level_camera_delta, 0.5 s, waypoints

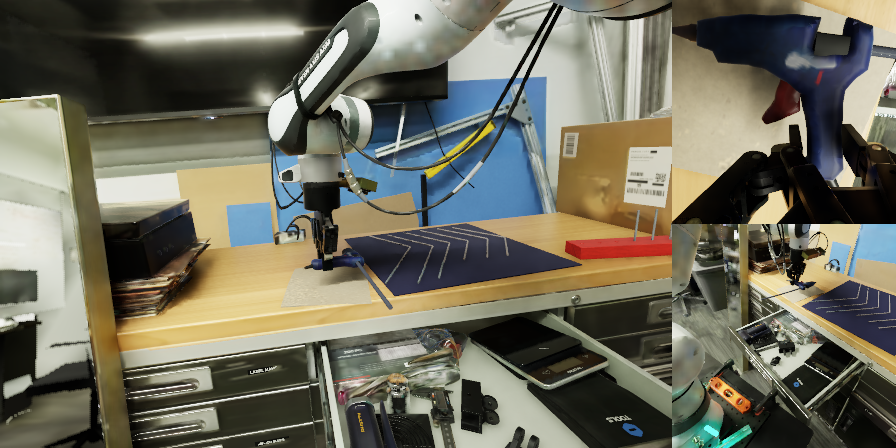R -39 234 650, -2 100 -7, 28 -6 -96, 31. Camera 298, -2 23 97, 100 7 0

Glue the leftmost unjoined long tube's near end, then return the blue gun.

R472541506507501497469
